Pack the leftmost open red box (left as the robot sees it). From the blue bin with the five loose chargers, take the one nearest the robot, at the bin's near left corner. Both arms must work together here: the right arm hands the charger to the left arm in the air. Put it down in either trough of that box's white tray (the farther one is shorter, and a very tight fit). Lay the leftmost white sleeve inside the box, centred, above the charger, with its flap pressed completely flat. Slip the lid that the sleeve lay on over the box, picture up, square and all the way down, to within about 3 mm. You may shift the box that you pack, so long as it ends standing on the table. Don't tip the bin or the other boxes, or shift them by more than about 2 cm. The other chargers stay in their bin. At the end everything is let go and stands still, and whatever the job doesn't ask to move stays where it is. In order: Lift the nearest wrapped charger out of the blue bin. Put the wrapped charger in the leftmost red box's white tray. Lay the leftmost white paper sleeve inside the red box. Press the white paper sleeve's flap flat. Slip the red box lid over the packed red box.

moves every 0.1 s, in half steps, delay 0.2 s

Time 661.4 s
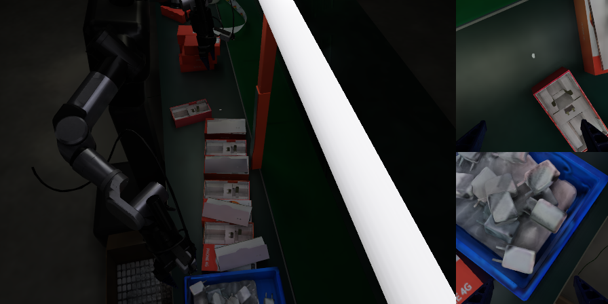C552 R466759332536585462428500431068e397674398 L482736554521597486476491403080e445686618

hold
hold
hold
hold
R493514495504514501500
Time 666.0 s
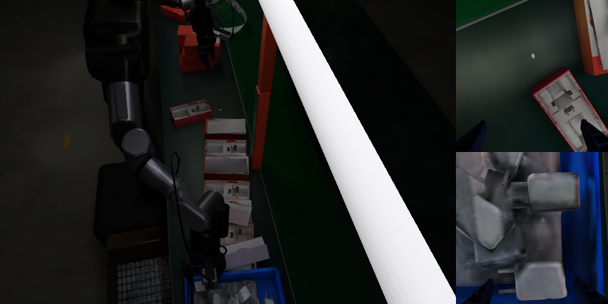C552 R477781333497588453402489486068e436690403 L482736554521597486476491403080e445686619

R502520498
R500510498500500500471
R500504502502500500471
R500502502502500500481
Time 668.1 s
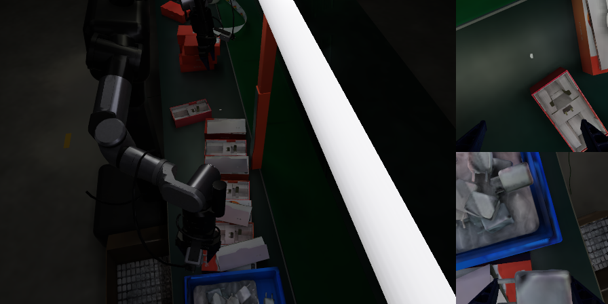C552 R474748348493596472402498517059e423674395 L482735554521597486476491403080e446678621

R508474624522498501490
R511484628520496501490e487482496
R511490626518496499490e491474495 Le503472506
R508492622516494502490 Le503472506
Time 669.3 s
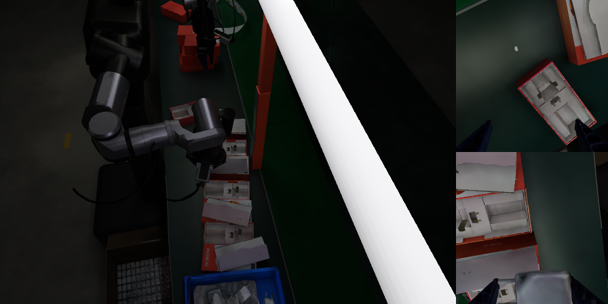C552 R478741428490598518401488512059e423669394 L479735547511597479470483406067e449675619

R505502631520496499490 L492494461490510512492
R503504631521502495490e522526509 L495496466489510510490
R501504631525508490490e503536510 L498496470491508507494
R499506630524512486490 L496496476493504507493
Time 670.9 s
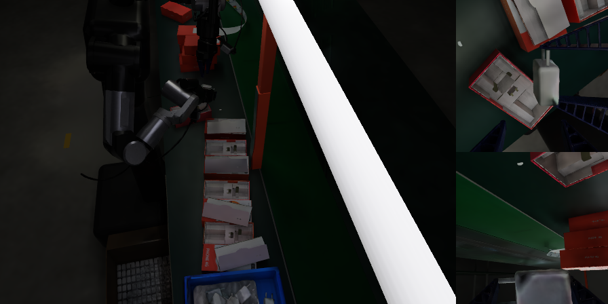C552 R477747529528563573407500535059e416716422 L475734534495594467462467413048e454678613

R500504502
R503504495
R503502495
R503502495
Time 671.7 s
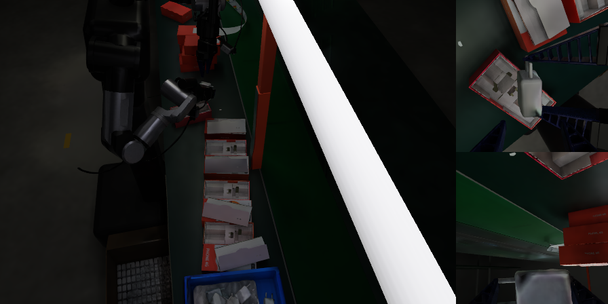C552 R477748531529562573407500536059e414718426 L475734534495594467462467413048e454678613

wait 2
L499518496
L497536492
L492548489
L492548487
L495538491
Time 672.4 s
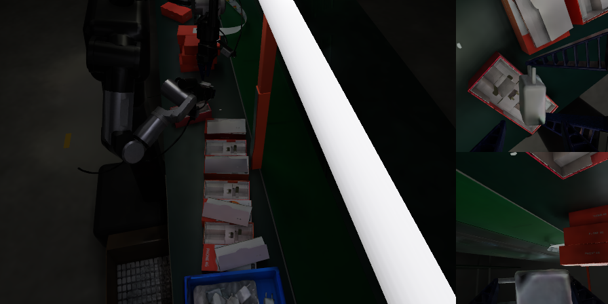C552 R477748531529562573407501536059e414718426 L475740533495594467463467413048e454681612

L495528493
L497514496500502500462
L497506496500502500462
L500502498500500500475
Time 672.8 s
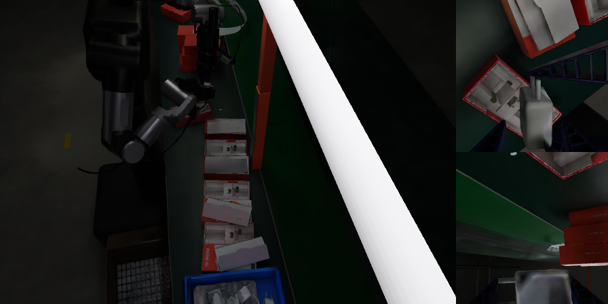C552 R477748531529562573407500536059e414718426 L474745532495594467462467413035e453684612

L502502502500500500486
L502502502500500500486
L501502504502500500486
hold
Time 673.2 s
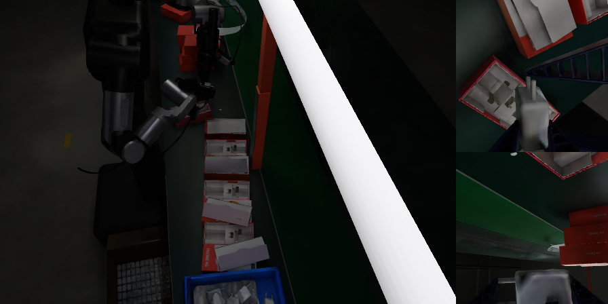C552 R477748531529562573407500536059e414718426 L474745531494594466462466414025e453684611

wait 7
R500500500500500500514
R500500500500500500513
R500500500500500500510
hold
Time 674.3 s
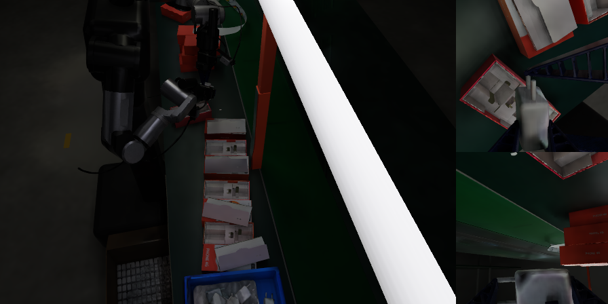C552 R477748531529562573407501536070e414718426 L475746532495594467462468413025e453684611

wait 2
R493486479500500502505
R483468456500500502505
R484458421500502500507 L485512496504488499490
R487456397500502498505 L469524497508476501490
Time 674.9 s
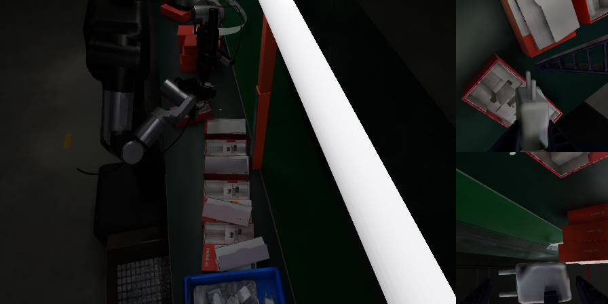C552 R475745527528562573407500536074e412713421 L474746531494594467462468413025e453685611

R498470381 L448536494513470504490
R508484377 L440542493517464506490
R515496372e467380440 L436544493519464505490
R517498370e457406468 L436544493519464505490
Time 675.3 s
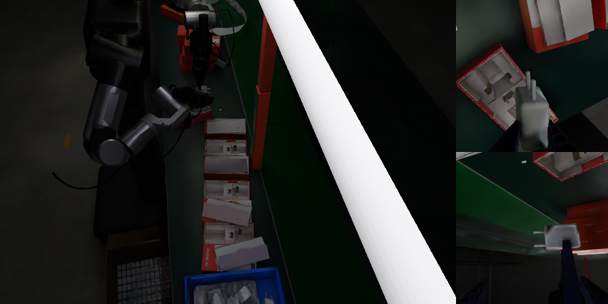C552 R474737505528560574407500536079e406695405 L467752531500597475486476404025e452688609

R517498370 L436544493517462506490
R515498370 L436544493517462506490
R511498387 L439544495519462505490
R512498405 L439546495519462505490e511520452
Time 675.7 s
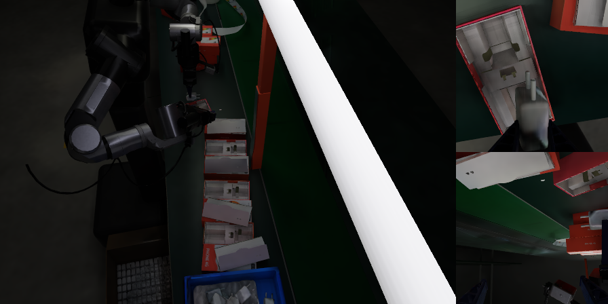C552 R476736480528561574407500536079e399680399 L455761530502599489516489402025e453695602

R509498436 L449548496513474504490e511508466
R506500457 L463550497509486503490
R501500480 L473540498504492501490
R499502492 L479530497
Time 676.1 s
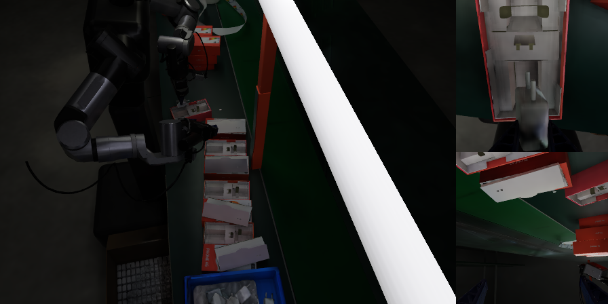C552 R478735466529561573407500537079e395678400 L445771529500600499536499407025e453700595

L491516497e509492495
L496506499e514486496
L504500501
hold
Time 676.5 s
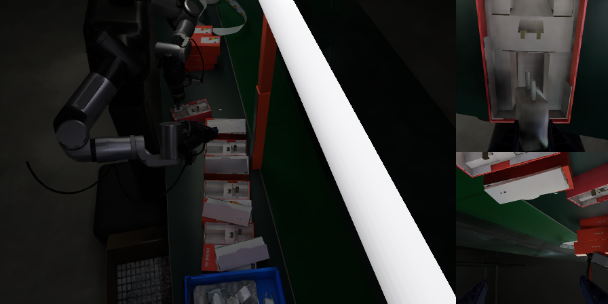C552 R478735465530561573407500537079e394678400 L442774528500600499537499407025e453701594

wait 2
L500518500
L502536500
L498540502
L498536500
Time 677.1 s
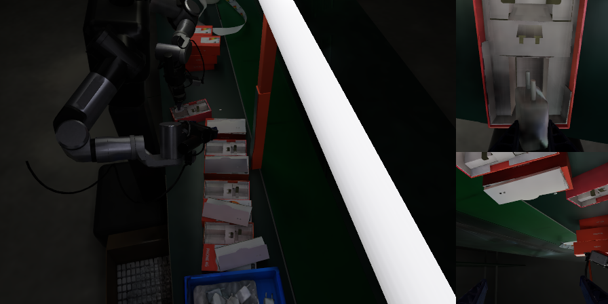C552 R478735465529562573407500537079e394678400 L443778529500600499537499407024e453701594

L498530498
L498526498
L498514498500502500514
L498504498500502500512
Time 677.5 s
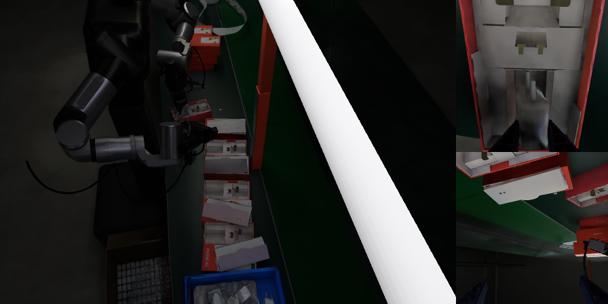C552 R478735465529562573407500537079e394678400 L443784529500600499538499407024e451703594

L500500498500502500509
hold
hold
hold
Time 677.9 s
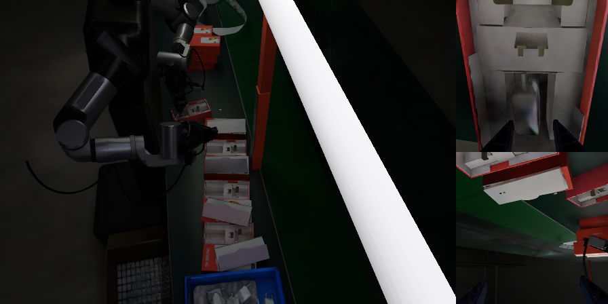C552 R478735465529562573407500537079e394678400 L443785529500600500537500407035e451703594

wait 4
L522494511
L543490520502500498500
L573492530501500494500
L583496530501500494500
L596498536503498493500
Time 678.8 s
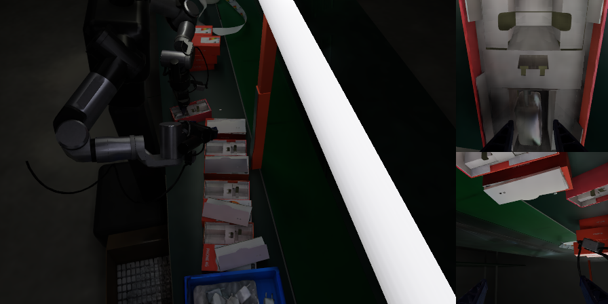C552 R478735465529562573407500537079e394678400 L450784532501600500535500406035e452700596

L600498536501500494500
L588498533501500494500e500488514
L571500528501498494500e497496509
L549502517
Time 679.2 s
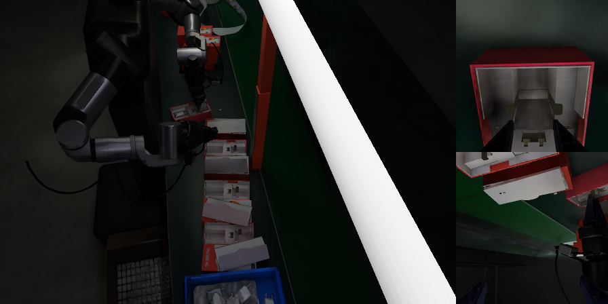C552 R478735465529562573407500537079e394678400 L468783539505600502533500406035e454696599

L541500516
L536498513
L537498515
L536498513
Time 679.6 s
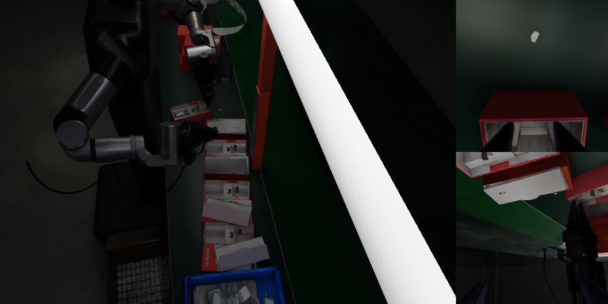C552 R478735465529562573407500537079e394678400 L476784542506600502534499406035e455694600

L532498511
L519498507
L509498503
L504498501
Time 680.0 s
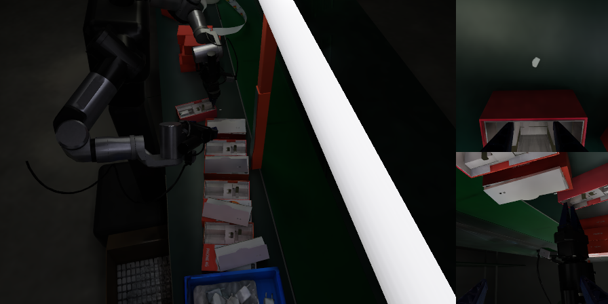C552 R478735465529562573407500537079e394678400 L481784544506600502534500406035e455693600

L504498501
L504498501
hold
hold
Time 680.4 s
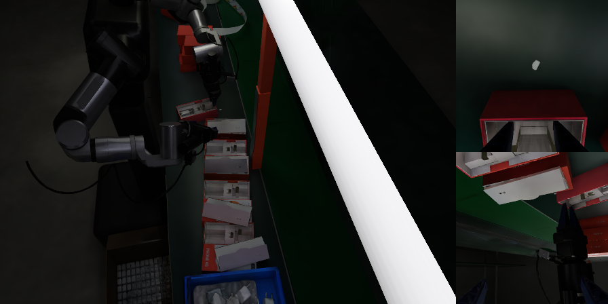C552 R478735465529562573407500537079e394678400 L482783544506600502534499406035e455693600

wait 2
L496476499
L491450497
L494432473501506496511
L497430454502510490511
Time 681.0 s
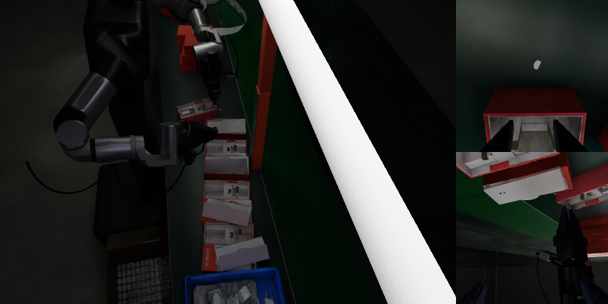C552 R478735465529562573407500537079e394678400 L481779544507600502535499406035e457691600

L508448416503520479522
L519468394504526473516
L515478385506530473523
L520482392508526471516
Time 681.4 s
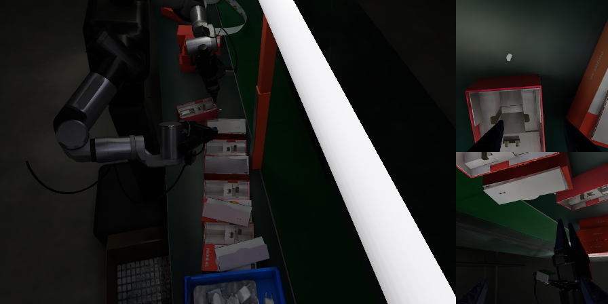C552 R478735465529562573407500537079e394678400 L484768529521598503524498403059e461688591

L517486409506522475519e513502409
L513488425505518481511
L509492450504512487510
L505496467503510491505
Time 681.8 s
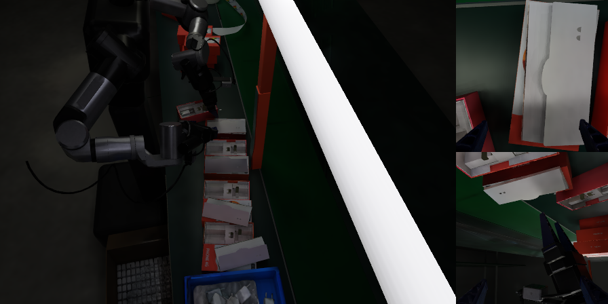C552 R478735465529562573407500537079e394678400 L488764510538592502508498400083e465688574

L500500488503504495500
L497502496e503492491
L496502501e503492495
hold
